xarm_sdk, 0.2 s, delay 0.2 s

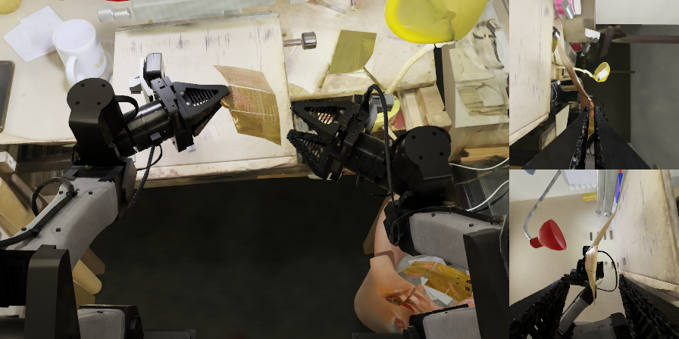R 298 -33 208, 48 88 5, -5 8 -100, 69. L 330 80 236, 51 -86 -5, 3 -4 100, 8. Camera -114 7 854, 46 3 -89, 2 -100 -2
right.set_servo_cartesian([298.4, -32.8, 208.0, -87.3, 5.0, -28.2])
right.set_gripper_position(619)
left.set_servo_cartesian([330.0, 79.8, 236.1, 92.6, 0.2, 30.7])
left.set_gripper_position(75)

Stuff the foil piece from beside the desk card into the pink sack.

right.set_servo_cartesian([318.2, -8.7, 216.8, -86.5, 3.8, -29.1])
right.set_gripper_position(576)
left.set_servo_cartesian([330.1, 79.8, 236.3, 92.6, 0.1, 30.7])
left.set_gripper_position(0)
